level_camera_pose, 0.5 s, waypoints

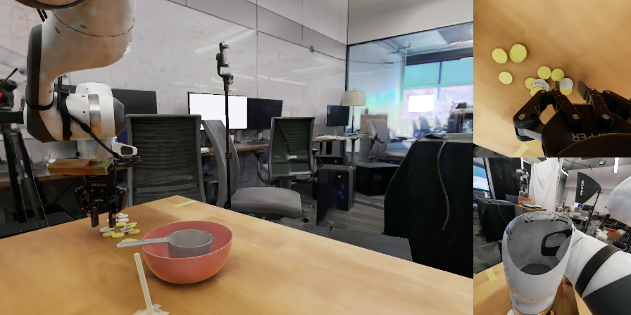R -346 259 695, -1 100 -1, -99 -1 10, 40. Camera 285, 0 14 99, 100 2 0
R413565424499600499401499510040

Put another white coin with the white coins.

R414569424499600500401499510039
